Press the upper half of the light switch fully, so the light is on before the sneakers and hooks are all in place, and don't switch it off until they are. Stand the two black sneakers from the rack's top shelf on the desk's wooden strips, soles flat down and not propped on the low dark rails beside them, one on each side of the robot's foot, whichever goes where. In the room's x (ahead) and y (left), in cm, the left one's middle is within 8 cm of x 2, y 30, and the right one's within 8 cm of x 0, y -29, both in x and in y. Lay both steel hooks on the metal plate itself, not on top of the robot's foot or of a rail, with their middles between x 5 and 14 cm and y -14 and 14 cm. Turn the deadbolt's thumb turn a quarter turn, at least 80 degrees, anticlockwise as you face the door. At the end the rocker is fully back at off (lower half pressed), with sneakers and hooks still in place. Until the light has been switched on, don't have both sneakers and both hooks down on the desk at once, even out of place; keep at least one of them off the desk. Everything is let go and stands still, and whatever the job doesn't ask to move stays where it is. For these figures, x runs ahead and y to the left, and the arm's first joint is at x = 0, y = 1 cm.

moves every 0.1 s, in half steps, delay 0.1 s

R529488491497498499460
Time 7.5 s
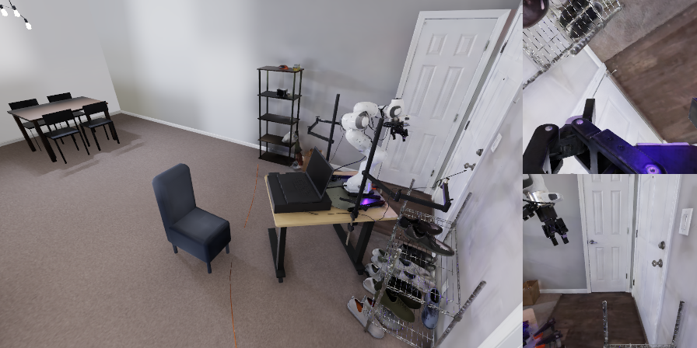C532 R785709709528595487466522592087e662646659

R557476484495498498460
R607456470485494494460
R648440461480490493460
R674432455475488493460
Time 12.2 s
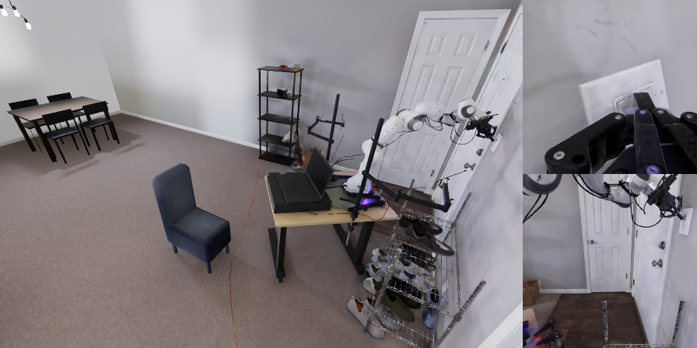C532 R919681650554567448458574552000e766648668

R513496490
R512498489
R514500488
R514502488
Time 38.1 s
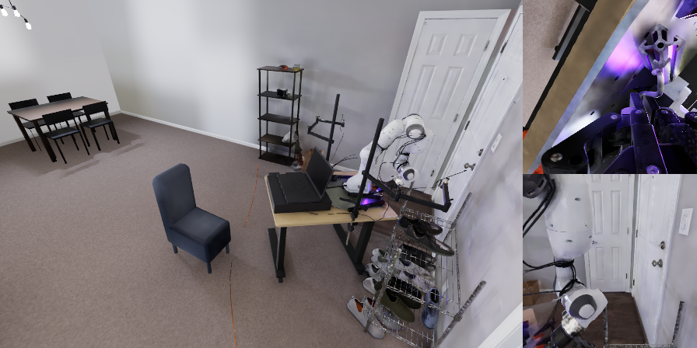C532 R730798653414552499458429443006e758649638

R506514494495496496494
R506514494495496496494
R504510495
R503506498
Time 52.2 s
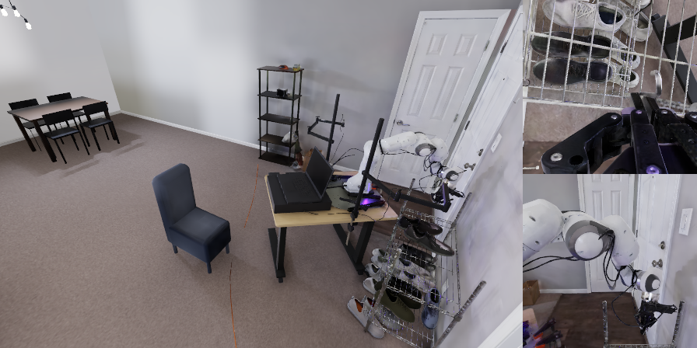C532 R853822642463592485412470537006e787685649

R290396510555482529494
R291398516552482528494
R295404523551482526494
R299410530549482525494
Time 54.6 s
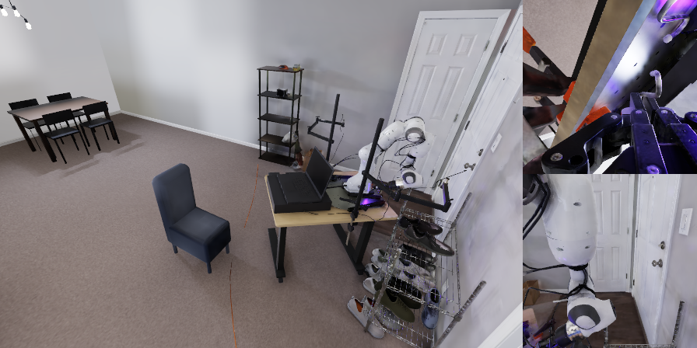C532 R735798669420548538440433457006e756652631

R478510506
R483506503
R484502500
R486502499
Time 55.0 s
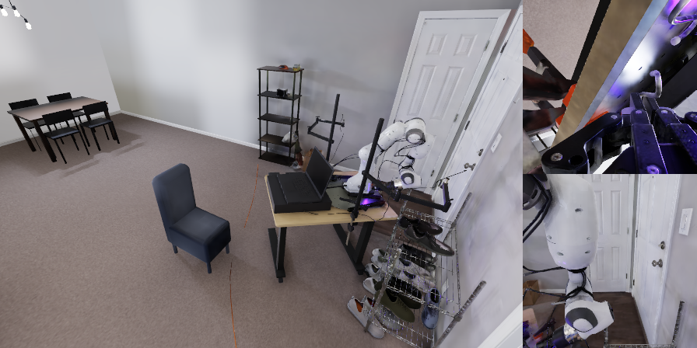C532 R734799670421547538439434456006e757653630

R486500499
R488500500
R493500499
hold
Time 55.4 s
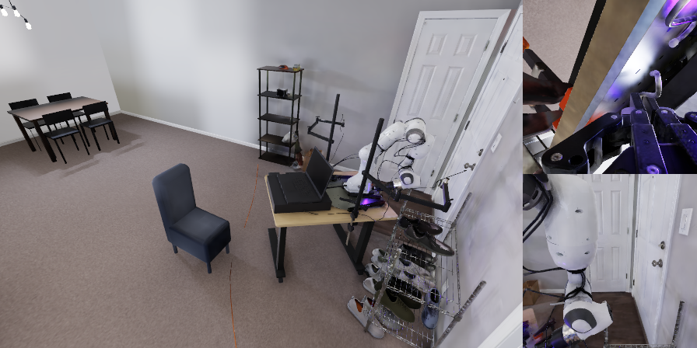C532 R732800669420547538440433456006e757653630

hold
hold
hold
R503498501500500500520
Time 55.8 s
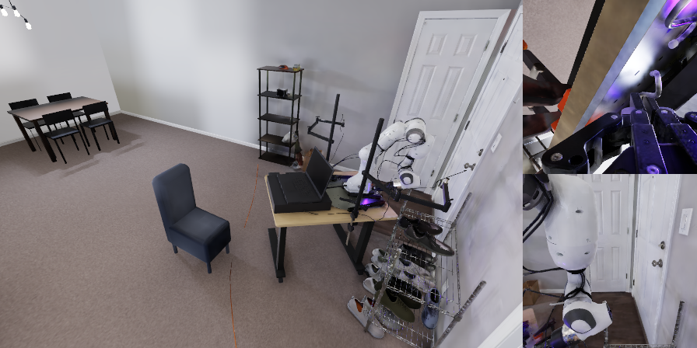C532 R732800669420547538440433456006e757653630

R503498501500500500520
R503496501500500500519
R503496501500500500511
R504500500
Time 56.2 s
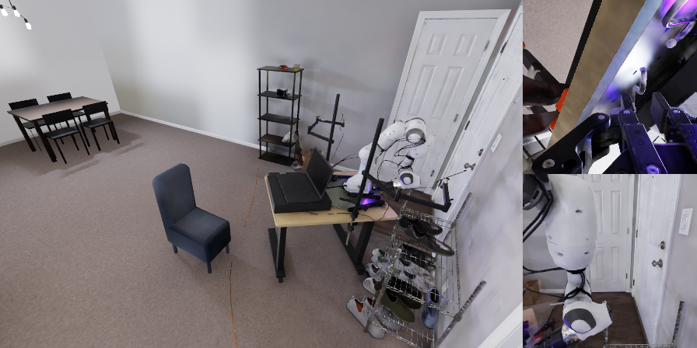C532 R732799669420546538441433456024e757653630

R507500501
R524484493
R540466485
R558448477
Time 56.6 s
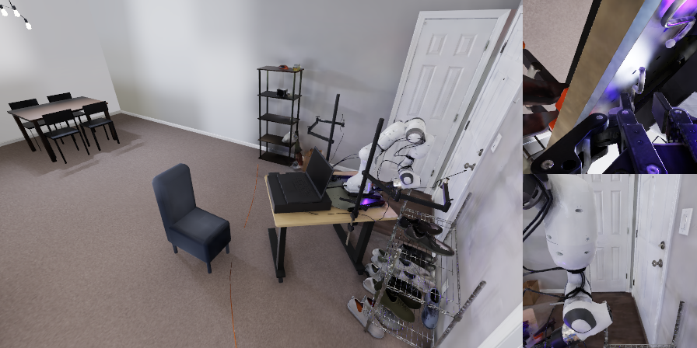C532 R733799669420547538440433456025e757652631

R563430469498502501500
R573426454493516504500
R579426440487532505500
R574442428479548507500
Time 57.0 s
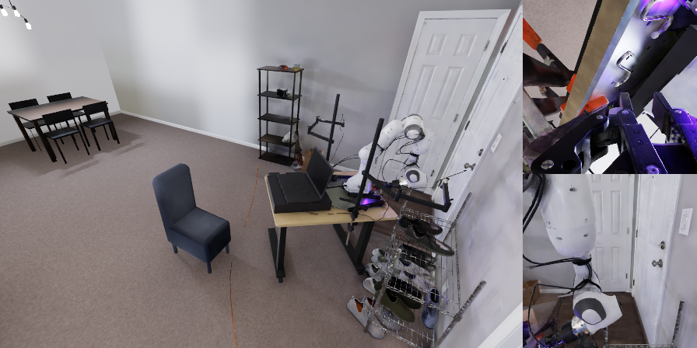C532 R742793665422549539438433459025e754648635

R566458422473562508500
R554474421470570512500
R549482424468574513500
R548486427469574515500
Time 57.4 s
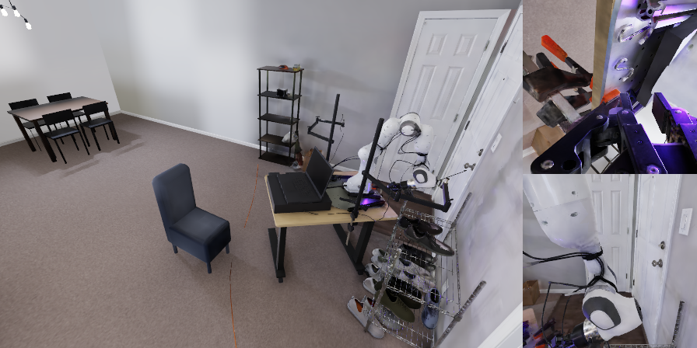C532 R753788653435555552430430488025e747644635

R549488429469574515500
R552492429468574513500
R553496427466574512500
R550500426466574512500
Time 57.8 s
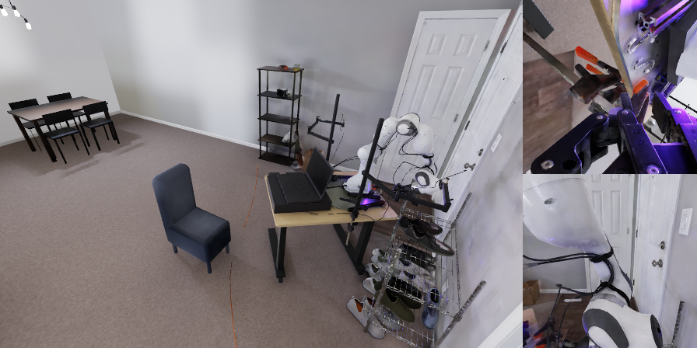C532 R761788642454562564435428523025e743643633

R547500425467574514500
R545504424468574513500
R545506424468574513500
R544510423468576513500
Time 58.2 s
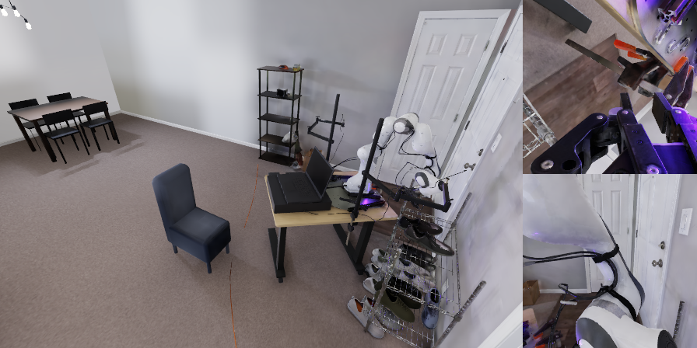C532 R770790628478574564454435560025e739641633

R541512422470576512500
R538516421470576512500
R534518421470576512500
R530522423470576512500
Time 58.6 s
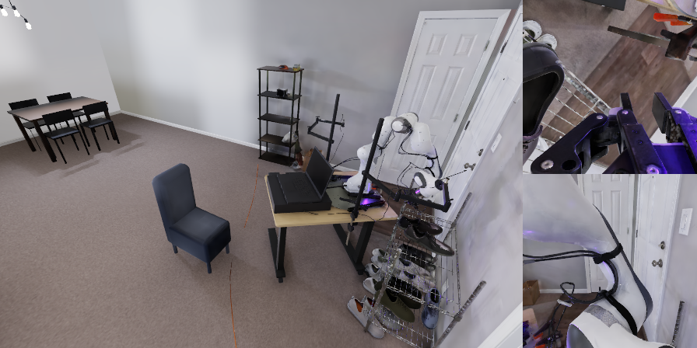C532 R777792616495583556477445580025e737640633

R528526427472576511500
R525528426472576511500
R523532427472576511500
R522538425472576511500
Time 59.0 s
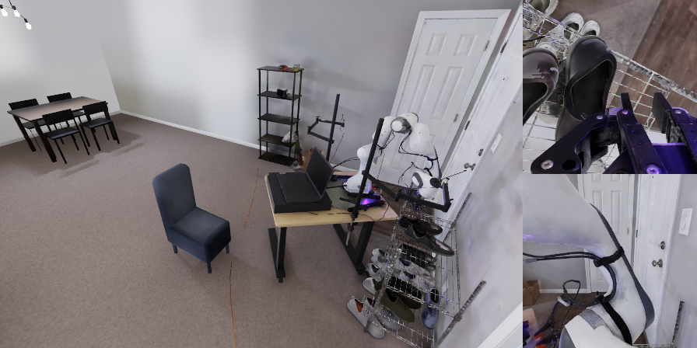C532 R783796602511591539510460591025e737641633

R525546426474576510500
R527558425475576509500
R529570424475576509500
R530592430479570507500
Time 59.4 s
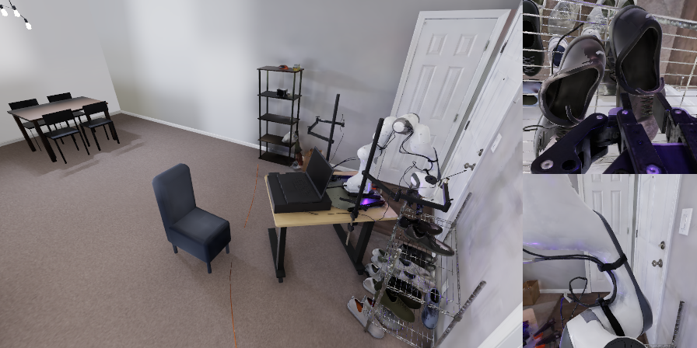C532 R787800589519597516543477587025e740642631

R535612436481564506500
R537618456490548503500
R534620471497534504500
R529602486503522501500
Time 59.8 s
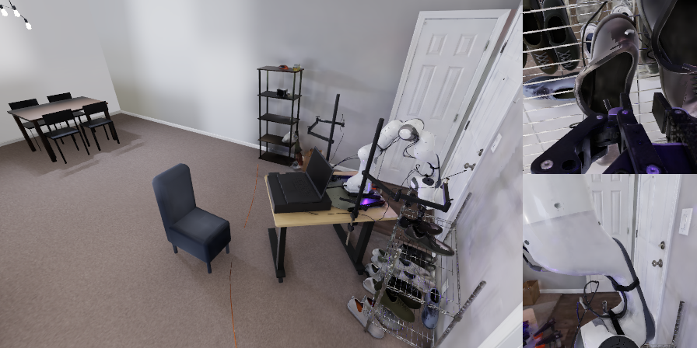C532 R791812579518598498566489574025e748652624

R523580492504516500500
R519556496505512497500
R516536500505512497500
R512524500507510496500
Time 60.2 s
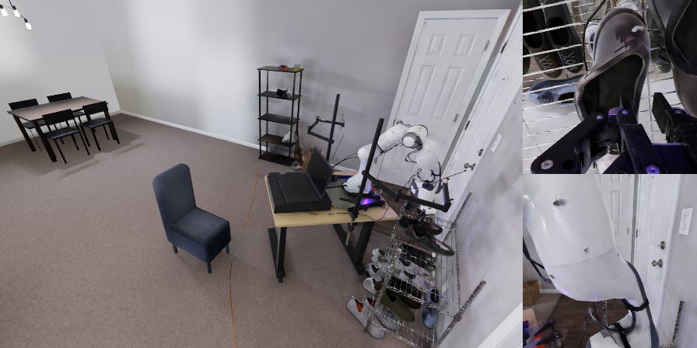C532 R792820578517598496568491572025e752659618

R511520503507510496500
R509518504508508498500
R508520507508508498500
R507518508506508499500
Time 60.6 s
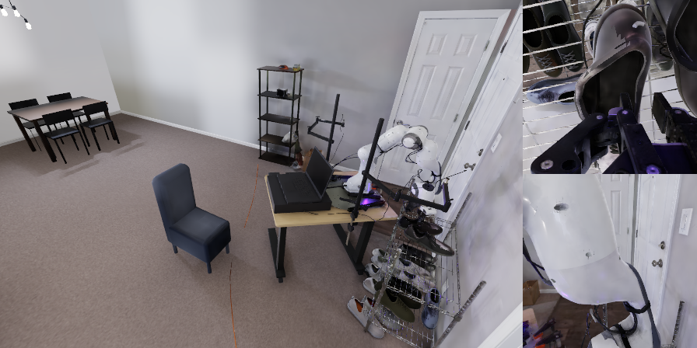C532 R793820577518598496569490571025e752660617

R505514509506506499500
R503508505
R502502503
hold
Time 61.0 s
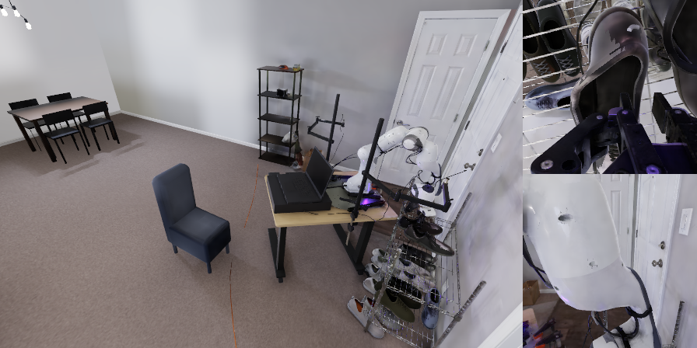C532 R793823578518598499571488569025e752661616

R500496500
R500496500
R498496501
R498496501
R498496501
R498496501
R498496501
R498496501
R515510506500502500512
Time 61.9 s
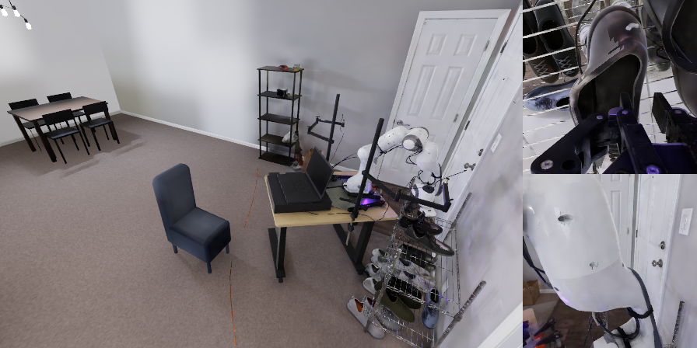C532 R794823578518598499571488569025e752662615

R530526508500504500512
R534546508500504500510
R532564505
R522574499
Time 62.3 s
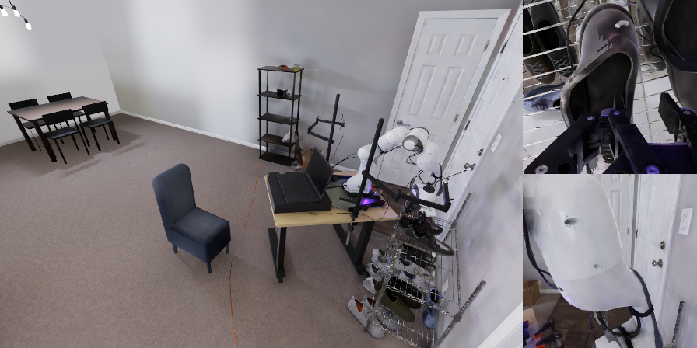C532 R797825580519598500572486568038e754664615

R516578491
R512572489
R511566487
R511556487
